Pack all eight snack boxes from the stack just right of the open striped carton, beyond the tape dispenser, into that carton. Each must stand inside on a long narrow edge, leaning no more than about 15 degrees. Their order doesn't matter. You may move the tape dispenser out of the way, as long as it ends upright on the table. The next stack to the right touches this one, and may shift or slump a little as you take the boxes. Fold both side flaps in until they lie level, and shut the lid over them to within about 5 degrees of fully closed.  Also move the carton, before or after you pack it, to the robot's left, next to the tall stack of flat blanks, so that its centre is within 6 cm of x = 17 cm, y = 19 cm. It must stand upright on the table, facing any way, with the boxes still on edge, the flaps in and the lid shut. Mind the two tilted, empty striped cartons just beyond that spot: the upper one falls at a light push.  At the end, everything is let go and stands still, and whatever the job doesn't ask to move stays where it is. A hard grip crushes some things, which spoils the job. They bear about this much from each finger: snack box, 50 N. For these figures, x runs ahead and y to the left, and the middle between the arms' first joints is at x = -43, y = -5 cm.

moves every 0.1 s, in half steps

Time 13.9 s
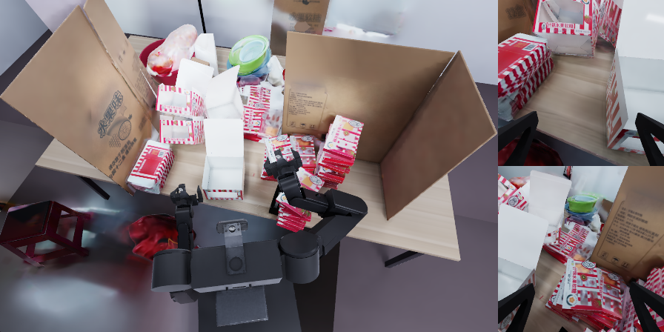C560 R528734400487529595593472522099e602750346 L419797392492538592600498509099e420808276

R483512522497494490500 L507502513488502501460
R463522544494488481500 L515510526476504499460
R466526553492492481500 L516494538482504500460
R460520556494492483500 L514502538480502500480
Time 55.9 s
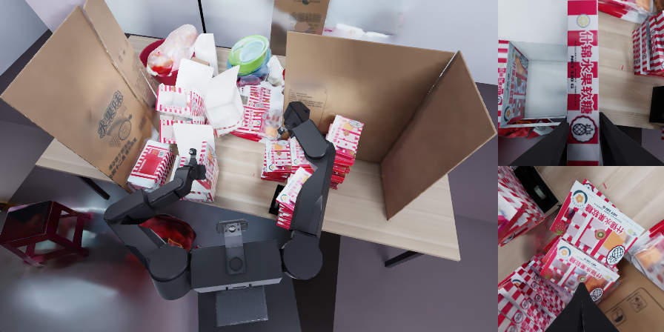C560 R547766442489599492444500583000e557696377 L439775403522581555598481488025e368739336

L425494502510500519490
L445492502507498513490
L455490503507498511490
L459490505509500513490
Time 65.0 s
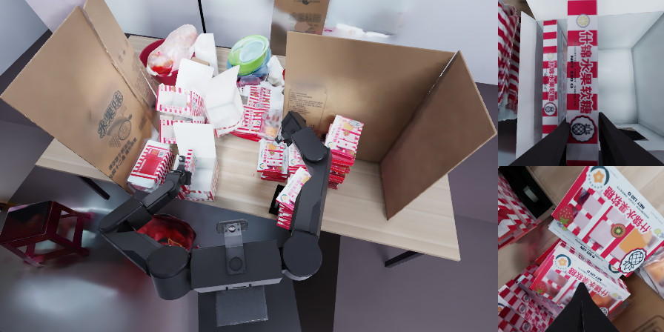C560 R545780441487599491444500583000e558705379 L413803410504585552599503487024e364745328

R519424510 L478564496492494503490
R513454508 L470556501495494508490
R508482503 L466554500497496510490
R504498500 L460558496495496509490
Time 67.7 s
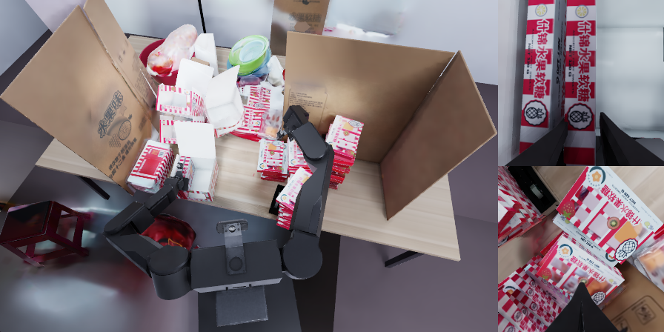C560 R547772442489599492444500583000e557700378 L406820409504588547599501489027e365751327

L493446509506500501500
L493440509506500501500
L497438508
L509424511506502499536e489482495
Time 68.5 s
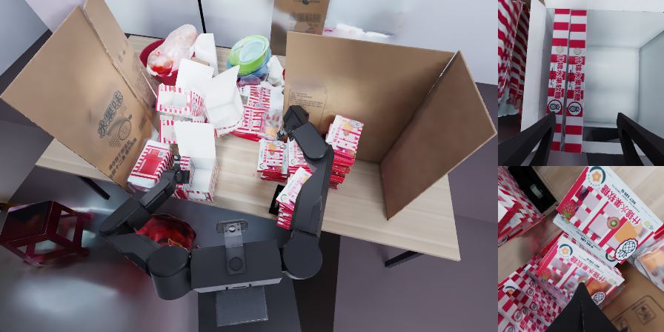C560 R547772442489599492444500583000e557700378 L410804411507588548600496492062e364747327

L585470530504504480500
L559474527505504489500
L547476525503502490500
L549476528502498486500
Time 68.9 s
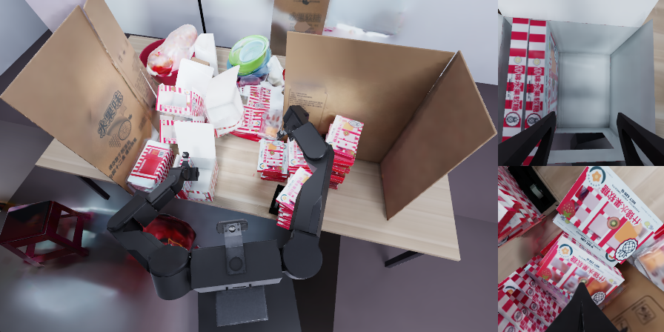C560 R547772442489599492444500583000e557700378 L423802414517587547599486491062e369750332

L570472538504498482500
L553474528505500489500e530520523
L545478525503500488500e528520519
L549482528504496486500
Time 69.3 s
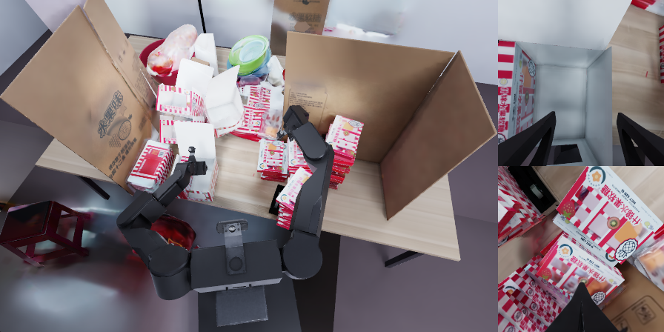C560 R547772442489599492444500583000e557700378 L434797420525583549597476491062e375754337

L568496524498498484500
L557500512497502488500
L546494517499500488500
L546494521500496486500
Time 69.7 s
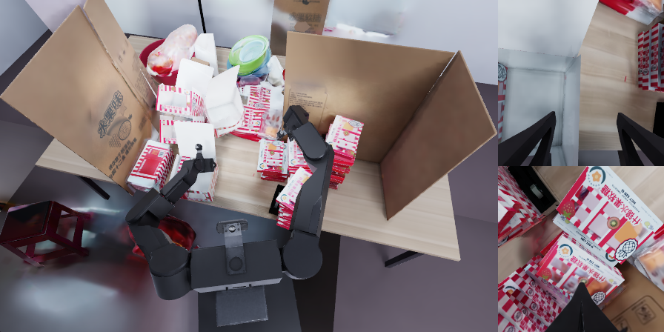C560 R547772442489599492444500583000e557700378 L445797423533581548594467492062e381757341

L565492527500498482500
L557496512499502488500
L545498515499498490500
L548496521500496486500
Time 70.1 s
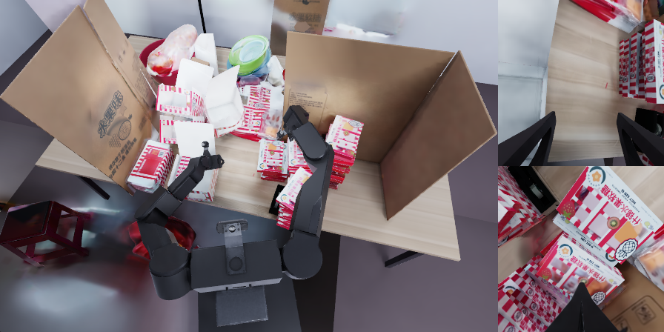C560 R547772442489599492444500583000e557700378 L456795427541577549590457492062e388760345

L568494526498498482500e554530518
L555496512499502488500e541524513
L547498513499498488500
L544498521497496488500
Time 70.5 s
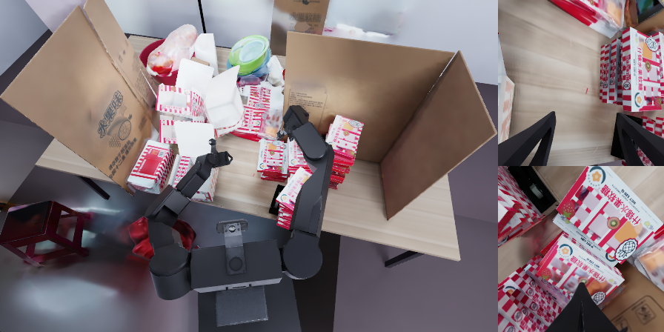C560 R547772442489599492444500583000e557700378 L467794430548573548585448493062e396764348

L566496525498498482500
L555494514499502488500
L545500513500498486500
L546506521498496482500
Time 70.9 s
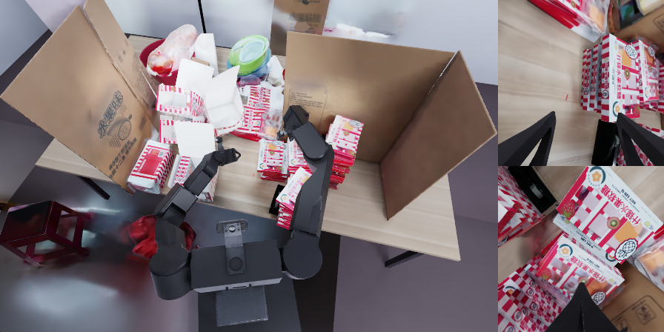C560 R547772442489599492444500583000e557700378 L478793434556567549579439493062e405767350

L555510516496498481500
L563514509496500477500e554530500
L549516510499498476500
L535528508496494479500
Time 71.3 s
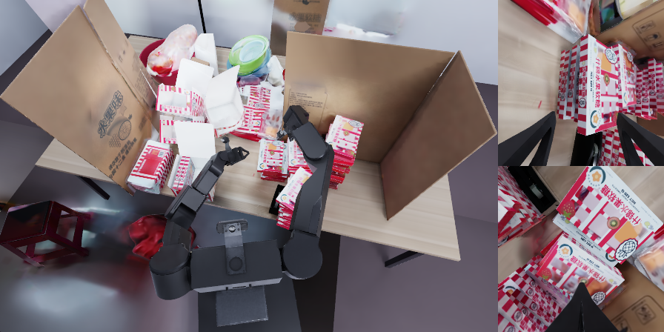C560 R547772442489599492444500583000e557700378 L490794436566557549568427493062e413772350

L520522504495498489500
L518512504497500490500
L517506506499498488500
L520512502499498490500
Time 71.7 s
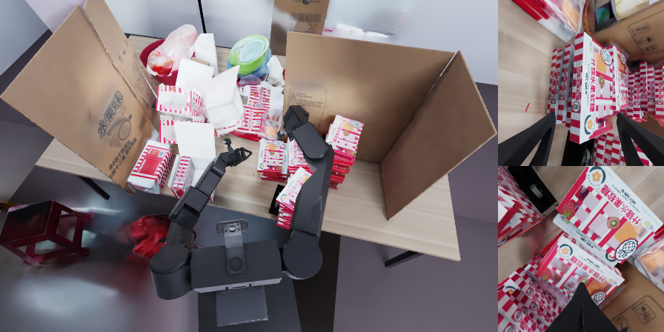C560 R547772442489599492444500583000e557700378 L494796437571551549561421494062e417774350

L520516498497500492500
L516512502497498492500
L512508503499498492500
L514508502499500494500
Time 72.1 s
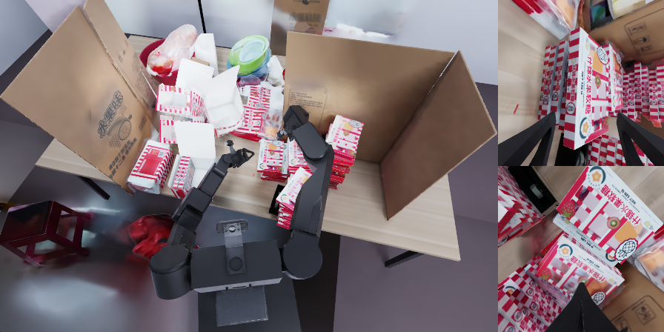C560 R547772442489599492444500583000e557700378 L497798437573548549557418495062e420776349

L514510502499500494500
L510506501
L504506500
L500502500
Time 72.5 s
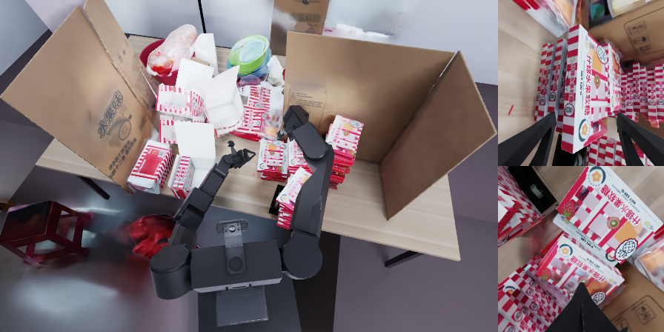C560 R547772442489599492444500583000e557700378 L498799437574546548555416496062e421776349

hold
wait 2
L516526500500502500500
L532552502500506500500
L536570500496506502500
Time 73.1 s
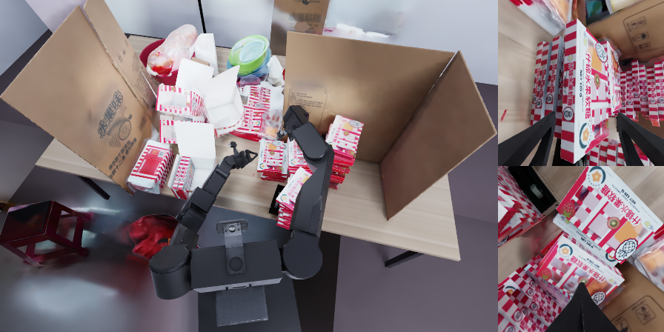C560 R547772442489599492444500583000e557700378 L503803438577543547552415493062e425776349

L534568502496504504500
L530560505498504504500
L530538501497502506500
L530510505499500506500
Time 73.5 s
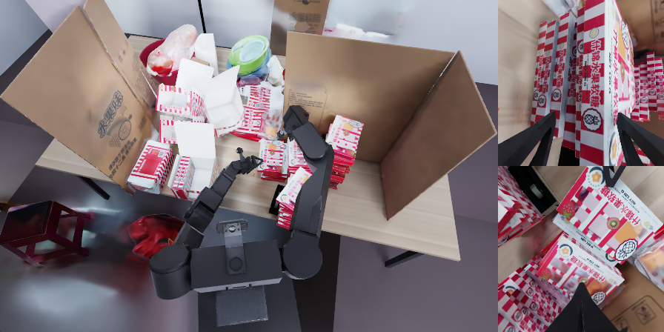C560 R547772442489599492444500583000e557700378 L510815436578545544552415495062e433776351

L536486506
L540484504
L528484505
L509484509
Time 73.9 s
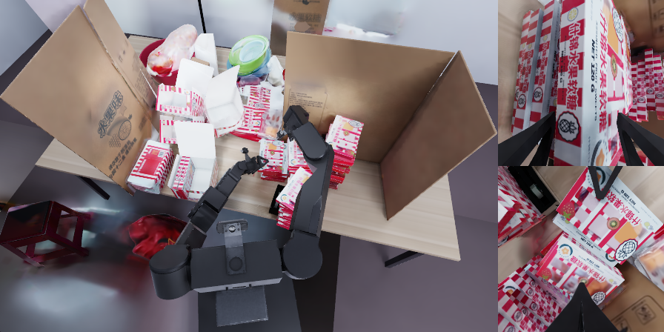C560 R547772442489599492444500583000e557700378 L516814436578544544552414495062e437775351

L497470512504500504495
L499454512504500504495
L513426510508502503485e484478516
L521412510510502501485e486472521
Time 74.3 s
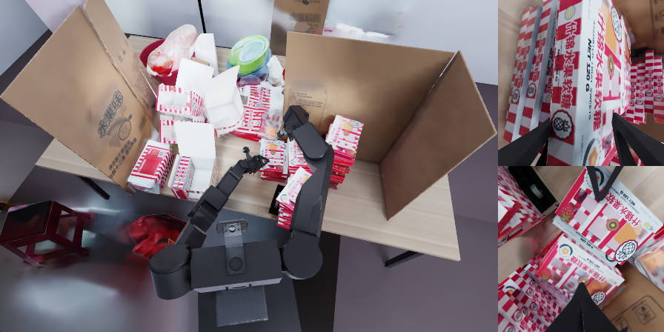C560 R547772442489599492444500583000e557700378 L518810435576548543554416499048e437774352

L527398509512504501488
L537390508510504499500
L531416508512504499485
L521446506510504497485
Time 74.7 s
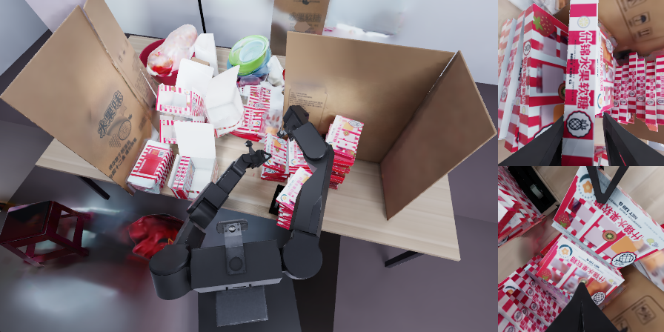C560 R547772442489599492444500583000e557700378 L522798436576547544554416497030e437771355

L514472502506504499485
L506482503504502500485
L506482503504502500492e492480513
L508484503504502500492e492478515
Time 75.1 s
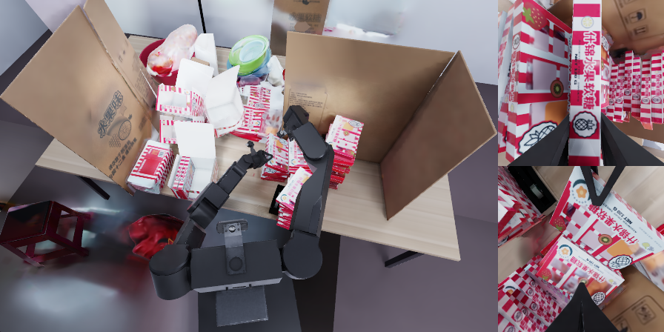C560 R547772442489599492444500583000e557700378 L525798434577546543552415497025e437770355

L489468511509504505492
L474452515508500503490
L468436519508500501490
L472426515508502499490
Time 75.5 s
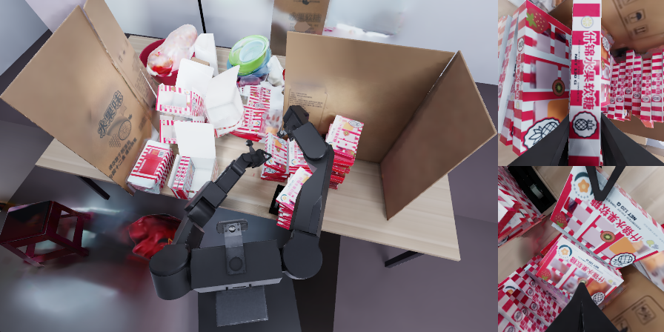C560 R547772442489599492444500583000e557700378 L522795435576548543554416497025e434769356

L484436514508502499490
L492452513510502499490
L495468509508500501490
L495472508506500501490
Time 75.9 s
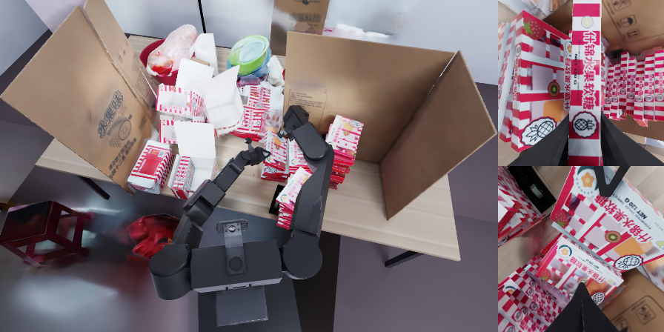C560 R547772442489599492444500583000e557700378 L521792435577548543554416497025e433767357

L495472508508502499490
L495472508508502499490
L493478509
L495486508
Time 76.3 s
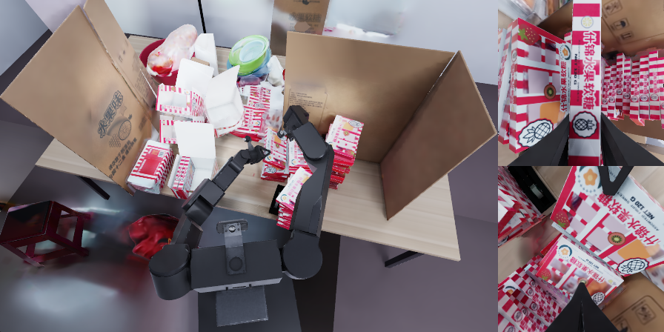C560 R547772442489599492444500583000e557700378 L520789436577546544554416494025e432767357

L498494502
hold
hold
hold
